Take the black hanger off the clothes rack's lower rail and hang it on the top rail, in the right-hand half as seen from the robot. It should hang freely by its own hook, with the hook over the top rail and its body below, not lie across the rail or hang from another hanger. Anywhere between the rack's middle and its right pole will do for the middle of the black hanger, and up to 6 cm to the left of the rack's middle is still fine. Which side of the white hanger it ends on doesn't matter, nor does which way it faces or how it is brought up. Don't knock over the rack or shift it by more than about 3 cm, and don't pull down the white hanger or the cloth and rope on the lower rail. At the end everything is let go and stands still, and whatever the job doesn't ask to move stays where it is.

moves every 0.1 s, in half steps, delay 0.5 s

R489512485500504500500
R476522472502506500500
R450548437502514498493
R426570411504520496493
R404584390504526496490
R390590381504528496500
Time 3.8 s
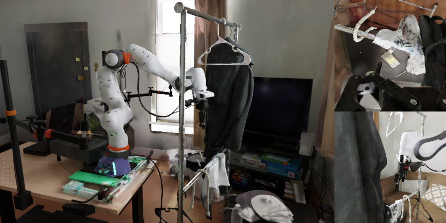C513 R559607581517597484532510594085e433510598

R386588382504526494491
R384586384504526494495
R386584386502524494491
R386584386502524494495
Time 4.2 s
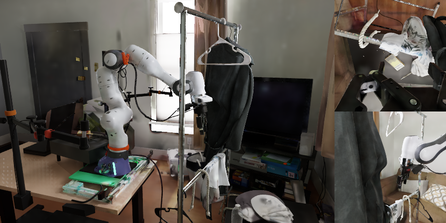C513 R553616571516598484539509592077e432510597

R388584385502524494491
R390588383502524496495
R396592385502522496492
R400598387502522496500
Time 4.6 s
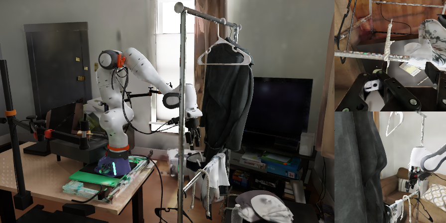C513 R538630552515598485553505584068e431510596

R413604402500520496493
R424610415498516496500
R442614438496512494495
R453616451494510494500
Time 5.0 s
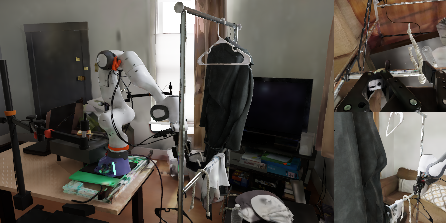C513 R522642535515598485565502576058e434510592

R462616467492508495500
R468616474491508493500
R475596482492506495500
R481578485494504496500
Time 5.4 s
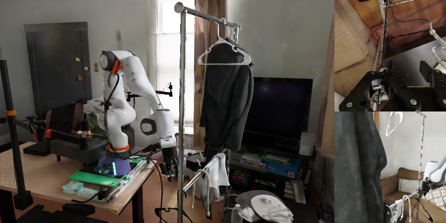C513 R511657521517597482573500568050e444512582

R489546491
R497522490
R499504490
R499496490
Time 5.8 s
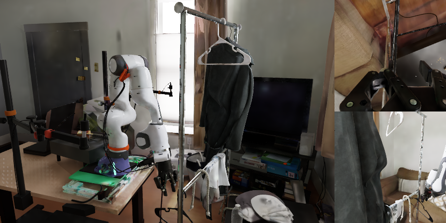C513 R506673517520595478576500565049e457518570

R498494494
R498494494
R496496496
R498496498
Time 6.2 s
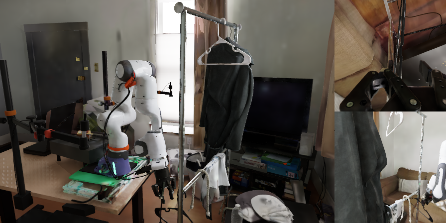C513 R505679517520595476576500565049e465523564

R498496500
R498496500
R498496502
R498496502
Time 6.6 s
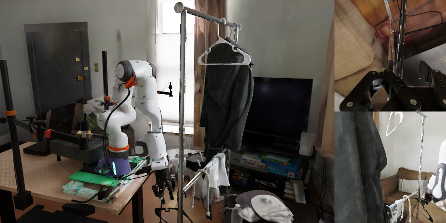C513 R505679516520595476577500564049e465523563

R498496502
R498496502
hold
hold
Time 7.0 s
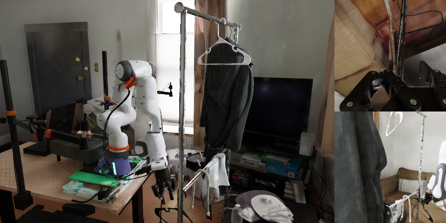C513 R505679516520595476577500564049e465523563

R496500504
R498500502
hold
hold
hold
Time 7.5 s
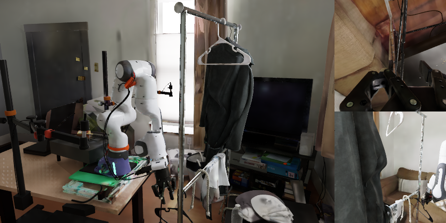C513 R505679516520595476577500564049e465523563

R504520496500502500491
R509538489500502500491
R513560485500502500487
R519576479500502500494
R520582475500502500491
R522580474
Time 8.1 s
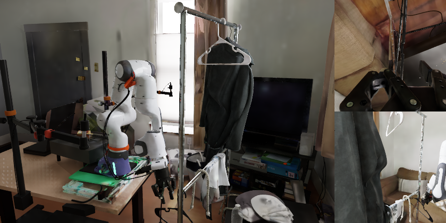C513 R505678516520595476577500564047e465523563

R521564481500502500493
R517546485
R515532489500502498470
R511522491500502498474
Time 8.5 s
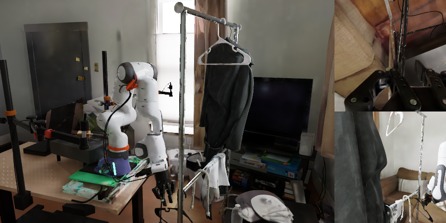C513 R505684515520595476577500564033e469527560

R510518493500504498476
R510516495500504498484
R508516497500504498493
R506514500502502498493
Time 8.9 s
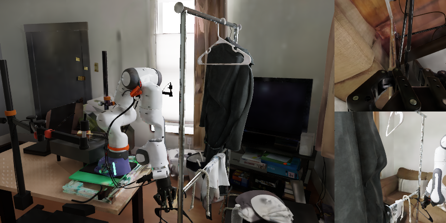C513 R507690513519595476576501565020e473532555

R502512500502502500493
R498508502
R494506506
R493504509
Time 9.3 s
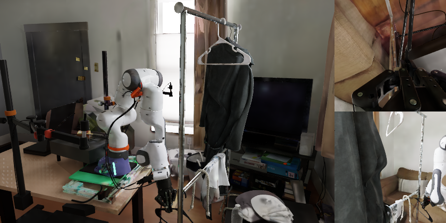C513 R508691512520595475577500564007e474534554

R493504509
R497486516
R500468524504498504493
R504446534506498506493
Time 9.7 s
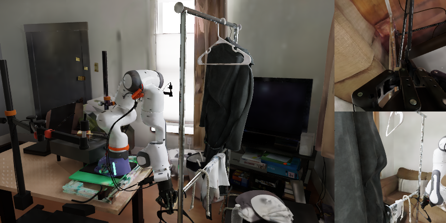C513 R509691511521595475577500563007e475534554

R509424543506498506493
R504412562508500505493
R497404574508504503493
R481408596512508505493
R470414612514510505493
R464414619517510507493
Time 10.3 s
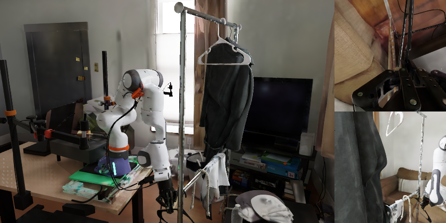C513 R509690514519596478577500564007e473532556

R462414621519508507493
R469406600521506509493
R476400582521506509493
R482394557519504511493
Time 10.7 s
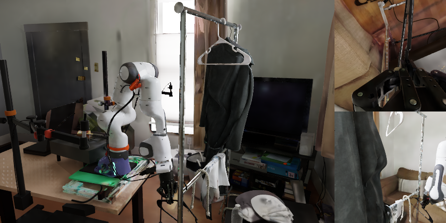C513 R507681527514598484579499561007e465522568

R487390545519500511493
R489390541519500513493
R493390539521498515493
R495390538521498515493
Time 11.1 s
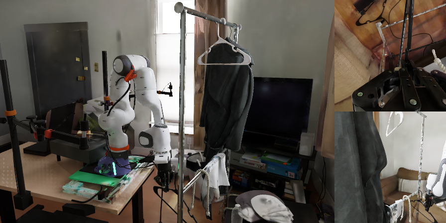C513 R502673542505600495581499559007e452514579

R497388540523498516493
R497386544525498516493
R497384548525498518493
R499376550527498516493
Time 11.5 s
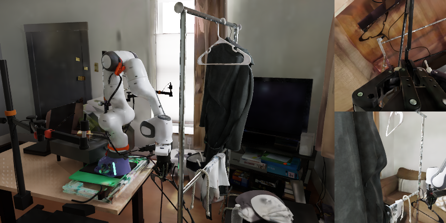C513 R498662548495600507581501558007e438511587

R499370550527498516493
R497350548525498512493
R493334545523496508493
R491316537518492501493
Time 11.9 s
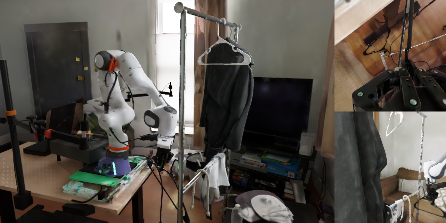C513 R495650552483597517580503559007e429510592

R488304531514490495493e413518548
R486298529511488491493e411522548
R482296527509486487493
R477298522505484484493
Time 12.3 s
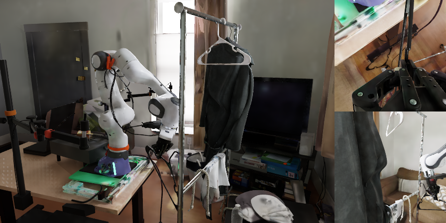C513 R492630558471591529579506561007e422511596

R475302518500484478493
R471300512494480468493
R466298508489476463493
R462304503483472455493
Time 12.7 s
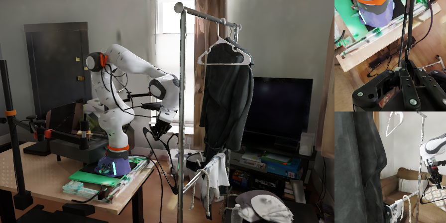C513 R488603561469589532576504565007e413513601

R460312497477470451493
R457326493474470448493
R457336491474470448493
R459342491474468448493
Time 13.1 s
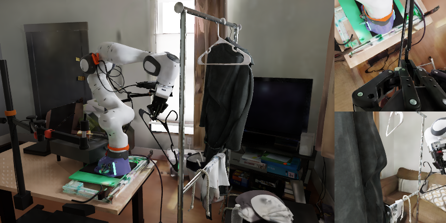C513 R485579562475593529572498569007e403517605

R459346491474468448493
R461346491474468450493
R461344489474466450493
R463344487474466450493
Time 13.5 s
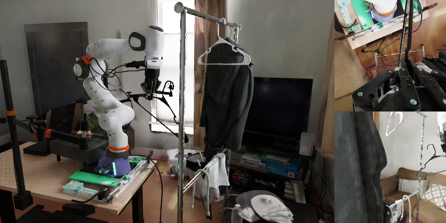C513 R480550560498599513562491578007e391524611

R465344484472466448493
R467342482472466448493
R471342480472466448493
R471340480472466448493
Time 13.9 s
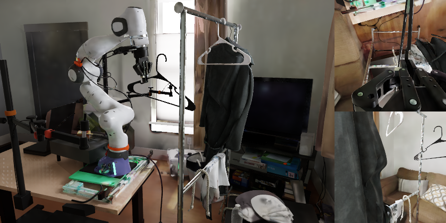C513 R475531560518598502551489585007e384529612

R470340478472466448493
R473348480474466450493
R473358482475468454493
R479386485481472463493
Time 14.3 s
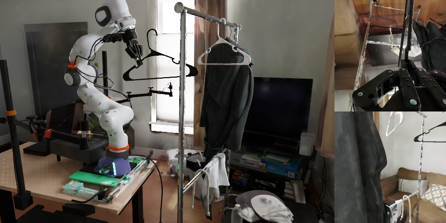C513 R469507558544590492535491593007e378533610

R485412489486476471493
R495442490491482481493
R501462492495486486493
R503476492497488490493
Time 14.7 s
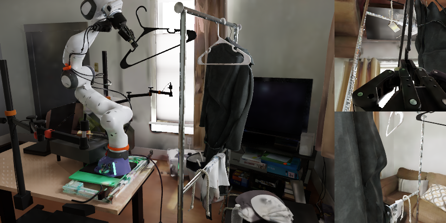C513 R465489556561578488524496597007e376534606

R505480492497490490493
R505482492497490492493
R505482492497490492493
R504486494499490492493
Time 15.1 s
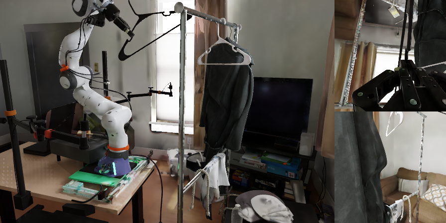C513 R462480556569572488518499598007e375535602

R502488496500494494493
R500494500
hold
hold
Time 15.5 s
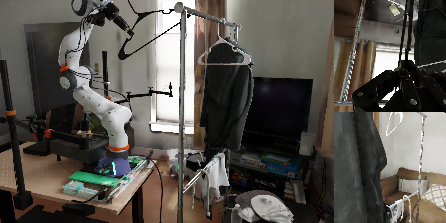C513 R463479555570571488516500599007e375535601

hold
hold
hold
R510512503503504518493
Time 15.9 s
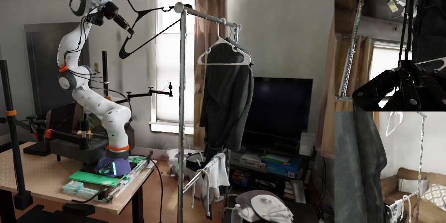C513 R463478555572569491513500599007e374534600

R520522503506508534493
R532532502507512550493
R546534495510518559493
R567532481508526562493
R582530470508530562493
R609520450507536546493
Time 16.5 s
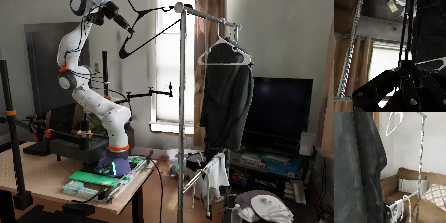C513 R464480556568573492512500599007e378531599

R628512437506540532493
R637508428503542520493
R641502426501542514493
R639498428499540508493
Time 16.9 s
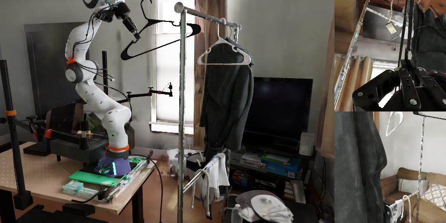C513 R476486556546589492519499598007e392521597

R638496430498538506493
R616496438498534506493
R598494443498528506493
R581492448498524504493
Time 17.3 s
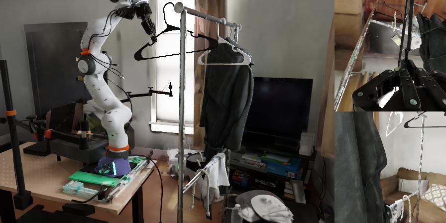C513 R495488548535593490532499595007e409514594

R569492451498520504493
R540504465503516508493
R517518481507512512493
R490530501511510513493
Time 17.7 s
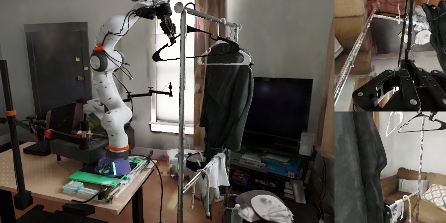C513 R517490539530594485545500589007e428511589

R475536512511508515493
R471536516511508515493
R469536516511508513493
R475528514509506511493
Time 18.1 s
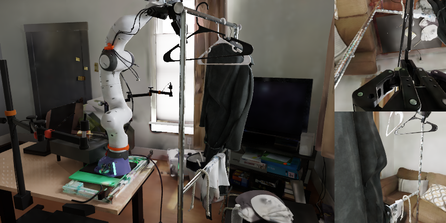C513 R525492533526595484549502587007e438511586

R477520512507506508493
R479514509506506506493
R479512509506506506493
R479512509506506504493
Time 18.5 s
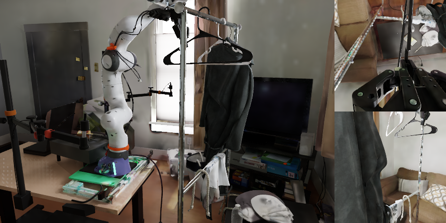C513 R524496534521597486550502587007e440511586

R481512509506506504493
R485510509504506504493
R489506509
R492504507
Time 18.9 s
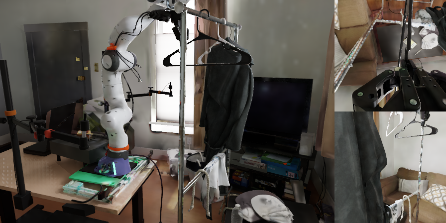C513 R524497534519597487550502587007e440511586

R496502504
hold
hold
hold
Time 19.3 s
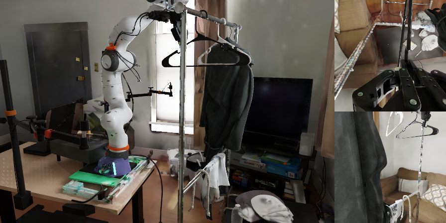C513 R522498535518598489552501586007e439511586

hold
hold
R500500500500498500514
R500500500500498500514
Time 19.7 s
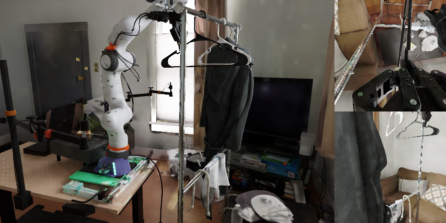C513 R521498535517598489552500585007e439511586

R500500500500498500514
R502498498500500498506
R500496498
R500496496
R502496496
